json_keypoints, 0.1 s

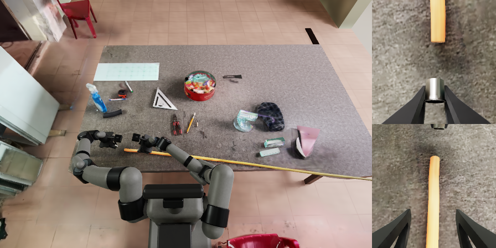R 417 234 63, 6 70 -71, 100 -9 -1, 51. L 442 398 41, -4 -32 -95, -99 15 0, 21. Camera -172 -29 1256, 53 -2 -84, -2 -100 1
{"right": {"points": [409.6, 149.2, 148.4, 381.4, 236.9, 63.8, 451.8, 230.3, 63.1]}, "left": {"points": [447.0, 436.6, 155.0, 421.7, 401.4, 41.3, 461.8, 395.3, 41.5]}}

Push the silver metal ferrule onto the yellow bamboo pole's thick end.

{"right": {"points": [408.2, 150.3, 146.3, 380.8, 238.1, 61.6, 450.7, 231.2, 61.0]}, "left": {"points": [447.9, 437.3, 155.4, 432.4, 399.5, 42.1, 452.6, 396.7, 42.1]}}
